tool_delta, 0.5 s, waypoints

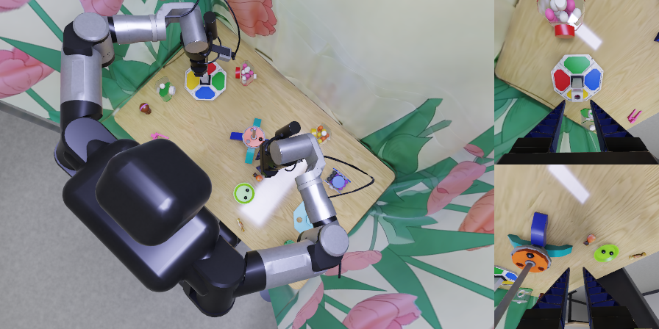R 42 1125 148, -26 97 -1, 5 1 -100, 27. L -163 1115 499, 1 100 0, -3 0 -100, 51. Camera 1235, 0 99 13, 100 0 0

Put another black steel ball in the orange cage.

R482586550493500472501 L500500500500500500501
